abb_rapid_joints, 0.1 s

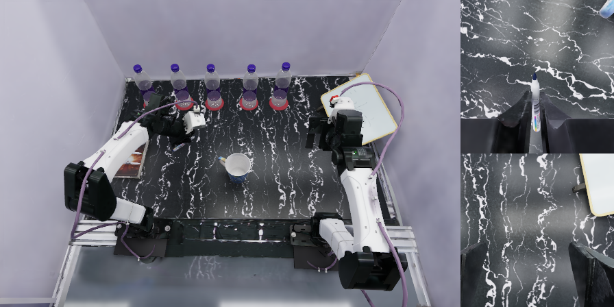R joints 1 51 53 -38 0 2, 276 -296 227, 81 2 -59, 2 -100 0, 90. L joints -15 79 62 -42 29 52, 297 165 154, 31 -60 -74, -94 -29 -16, 8. Camera -214 -38 958, 49 5 -87, 6 -100 -3
T_ROB_R: MoveAbsJ [1.5,51.5,52.6,-37.8,-0.5,1.7], vmax, fine, tool0;
T_ROB_R: g_MoveTo 89.8;
T_ROB_L: MoveAbsJ [-14.7,79.5,62.4,-41.9,29.3,52.1], vmax, fine, tool0;
T_ROB_L: g_MoveTo 8.4;

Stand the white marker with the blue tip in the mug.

T_ROB_R: g_MoveTo 90.8;
T_ROB_L: MoveAbsJ [-20.0,75.0,60.1,-30.6,32.3,39.8], vmax, fine, tool0;
T_ROB_L: g_MoveTo 0.0;
